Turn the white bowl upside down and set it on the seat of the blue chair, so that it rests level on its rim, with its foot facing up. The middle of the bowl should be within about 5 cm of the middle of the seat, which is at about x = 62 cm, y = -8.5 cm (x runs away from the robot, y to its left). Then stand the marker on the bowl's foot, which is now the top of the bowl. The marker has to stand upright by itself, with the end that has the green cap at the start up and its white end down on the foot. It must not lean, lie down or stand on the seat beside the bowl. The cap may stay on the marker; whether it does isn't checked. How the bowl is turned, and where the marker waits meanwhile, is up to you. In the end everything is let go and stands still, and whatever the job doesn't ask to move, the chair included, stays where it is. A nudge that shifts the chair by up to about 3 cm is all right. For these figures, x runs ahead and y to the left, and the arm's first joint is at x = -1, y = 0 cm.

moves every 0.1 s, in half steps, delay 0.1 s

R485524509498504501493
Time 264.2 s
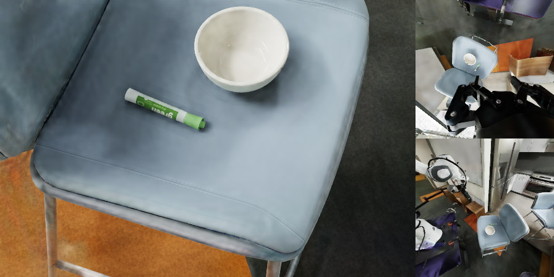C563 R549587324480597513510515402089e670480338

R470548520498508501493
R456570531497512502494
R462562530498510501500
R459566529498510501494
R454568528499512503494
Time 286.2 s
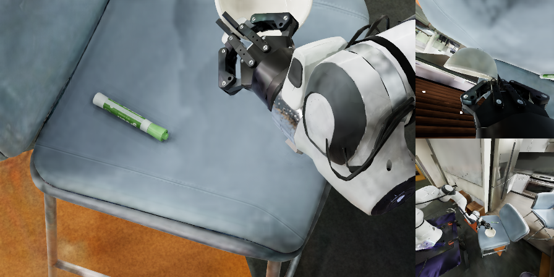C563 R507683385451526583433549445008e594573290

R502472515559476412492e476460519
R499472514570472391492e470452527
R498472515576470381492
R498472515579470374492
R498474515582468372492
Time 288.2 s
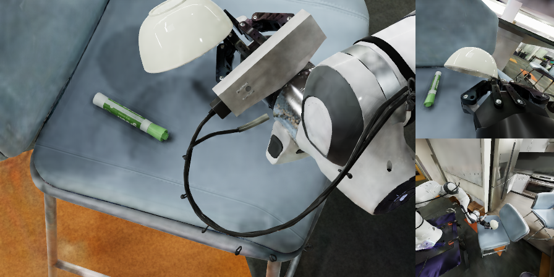C563 R506681385449524583575465556008e585562300

R509488515
R510490513
R509492507
R506494503
R505494501
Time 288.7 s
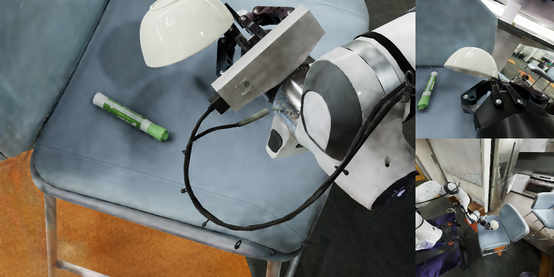C563 R507680387450523584575463555008e584561301

R504496500
hold
hold
hold
hold
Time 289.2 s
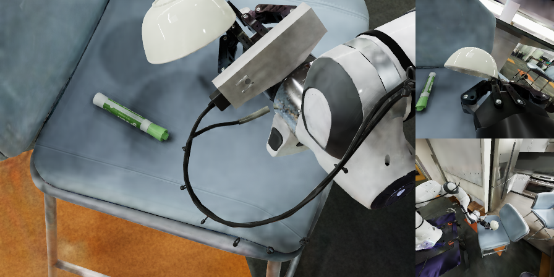C563 R508680387451523584576463554008e584561301

hold
hold
hold
hold
hold
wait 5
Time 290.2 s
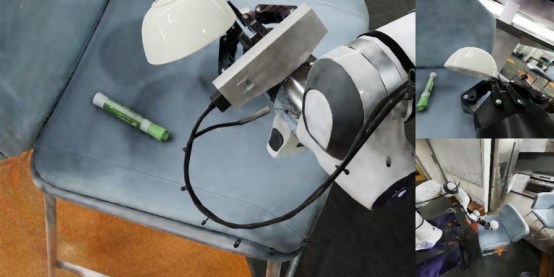C563 R508679387451522584576463554008e585561300

R500524500
R502546499
R502568496
R500586496
R495584496
R491572501e482554541
R489554504e480534544
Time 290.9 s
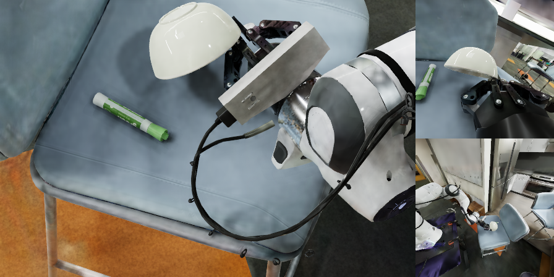C563 R510688386451523584575462554008e585567300

R487540505
R484528505
R483520503
R487518501498496501518
R490520499500496500518e483502534
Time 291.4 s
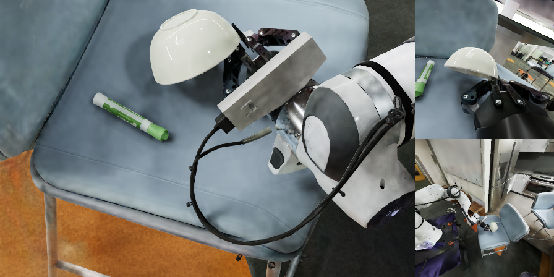C563 R509692387451522584576463554008e583570304

R495528499493498500518e480498537
R505540497486502499509
R510540497479504501500
R510536494478504502500
R513538490477504500500
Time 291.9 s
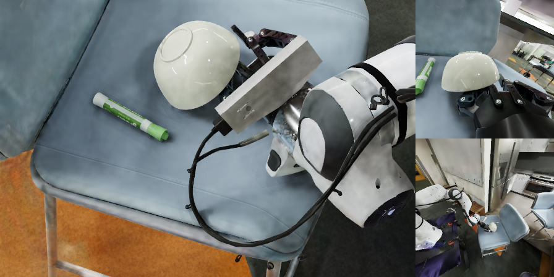C563 R508695387450524583576465555026e581571308

R514540489474504499500e486484527
R516538488473504497500e485480530
R517536490473504497500
R529526485472504491500
R539518479471502487500
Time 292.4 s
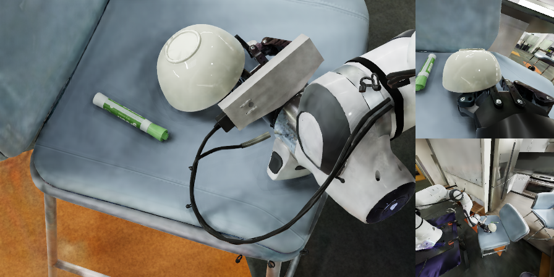C563 R509701386451532581577471557026e579570312

R552510474470500481500
R563504472471500478500
R568498478474502480500
R569494483478502483500
R567496488482502485500
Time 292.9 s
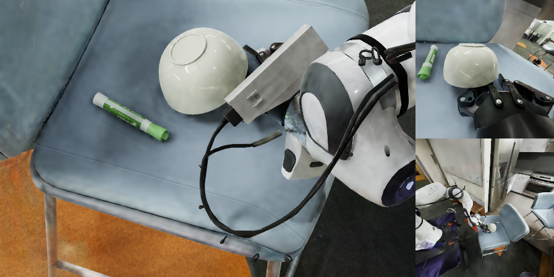C563 R514703383453546576573472562026e578564314

R561496489485502486500
R558498491487504489500
R546498491488504491500
R543496491489502493500
R543496491489502493500
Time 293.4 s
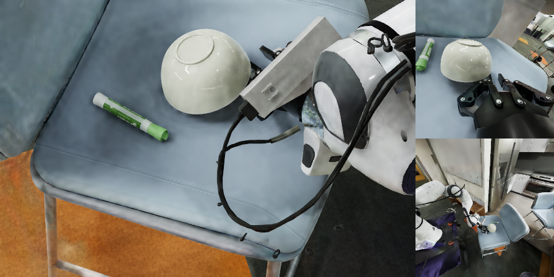C563 R520703383455551573571471564026e578560314

R545498490488502491500e500468504
R543496491488502491500e500468504
R538496489489504493500
R536498490489504493500
R533502490490504494500
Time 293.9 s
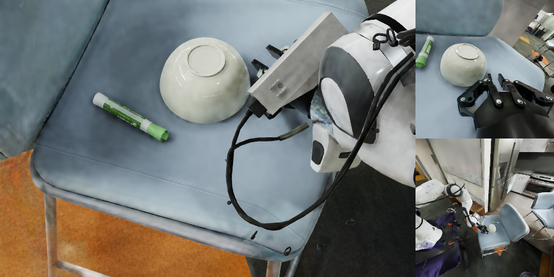C563 R522702383455553572570471565026e578558314

R532504491490504494500
R532504491490504494500
R533504492491504493500
R526502494492504495500
R517500497495502496500
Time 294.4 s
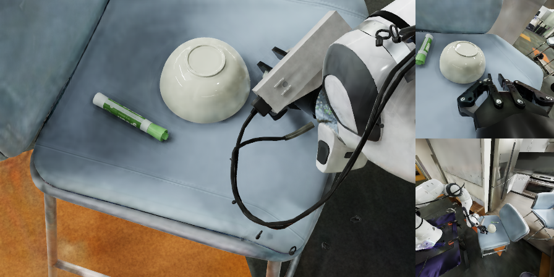C563 R525702382457556571570471565026e578556314

R508498498
hold
hold
hold
hold
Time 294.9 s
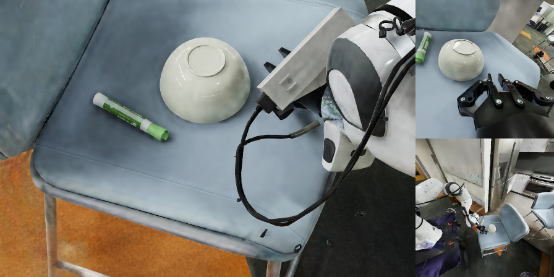C563 R526702381458558570571472565026e578554314

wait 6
R497458499493496500500
R495412499486490499500
R477378488478490499507
R460356480476490498507
R444384464476492498509
R435422453477492497500
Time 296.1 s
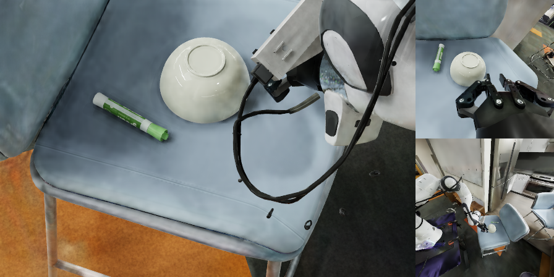C563 R521689380454565561565478573034e579543316

R429458451480492498500
R449484465489494497500
R439502464489492497500
R429512458488490495500e486520527
R415518450485488495500
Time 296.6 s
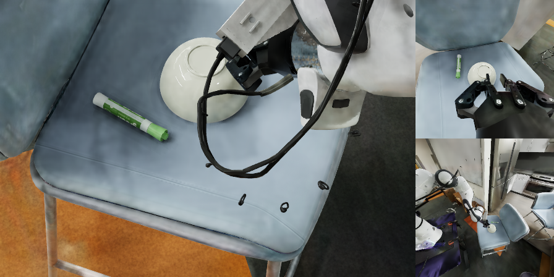C563 R510680373452571551563486577037e580534321

R429518463489490497500
R427524464489492497500
R423530457488492495500
R417534449485490495500
R427532455488490495500
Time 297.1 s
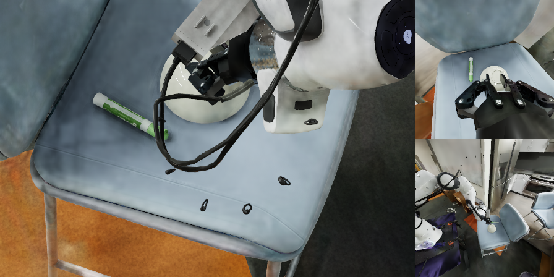C563 R498680366451576543559492580037e578536325

R433532461489490497500
R442532465492492498500
R447530466492492498500
R452528466494492497500
R458526469494492497500
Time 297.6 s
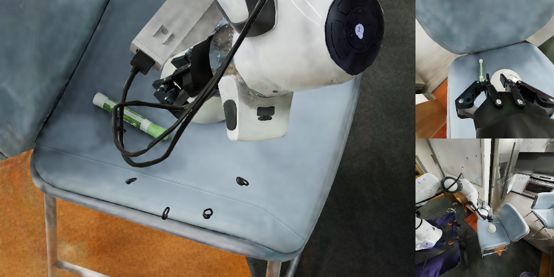C563 R488682361450579537556497583037e576542328

R464524475495492499500e492538510
R469522479496492498500
R469520479496494498500
R470520476496494498500
R472520477496494498500
